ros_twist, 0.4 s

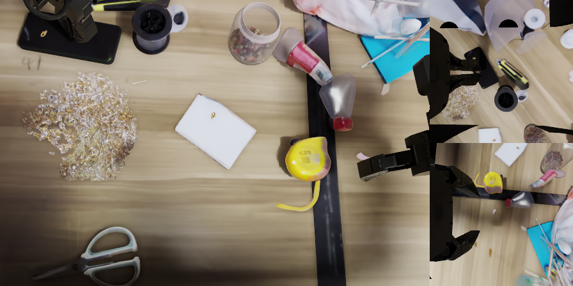R 292 -420 71, -2 1 -100, 9 -100 -1, 100. L 536 93 54, 2 1 -100, -65 -76 -2, 7. Camera 155 -5 861, 23 -15 -96, -3 -99 14

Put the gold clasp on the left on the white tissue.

right_twist: {linear: {x: 0.000, y: 0.000, z: 0.000}, angular: {x: 0.00, y: 0.00, z: 0.00}}
right_gripper: {position: 0.100}
left_twist: {linear: {x: -0.067, y: -0.103, z: 0.004}, angular: {x: -0.02, y: 0.00, z: 0.10}}
left_gripper: {position: 0.002}
